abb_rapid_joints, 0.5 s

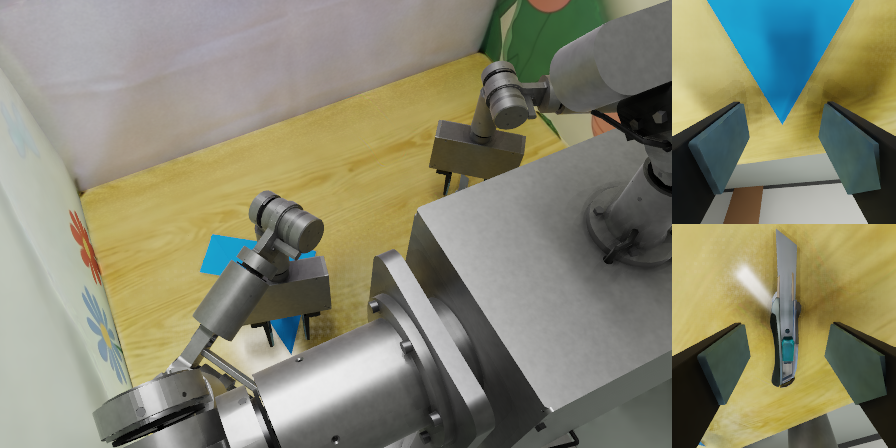R joints 146 -84 13 78 57 -90 -72, 380 -204 59, -2 2 -100, -64 -77 0, 61. L joints -106 -94 148 -97 -24 118 -52, 265 214 35, -24 6 -97, -24 -97 0, 53. Camera -123 306 992, 49 -23 -84, -43 -90 0
T_ROB_R: MoveAbsJ [146.2,-84.3,13.0,77.9,57.0,-90.1,-72.3], vmax, fine, tool0;
T_ROB_R: g_MoveTo 60.6;
T_ROB_L: MoveAbsJ [-105.8,-93.9,147.9,-97.2,-24.1,117.8,-52.4], vmax, fine, tool0;
T_ROB_L: g_MoveTo 53.3;

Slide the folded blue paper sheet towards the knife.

T_ROB_R: MoveAbsJ [145.6,-85.1,15.5,77.8,55.8,-92.2,-73.2], vmax, fine, tool0;
T_ROB_R: g_MoveTo 59.3;
T_ROB_L: MoveAbsJ [-104.1,-94.6,146.8,-96.2,-21.8,117.8,-50.5], vmax, fine, tool0;
T_ROB_L: g_MoveTo 54.3;
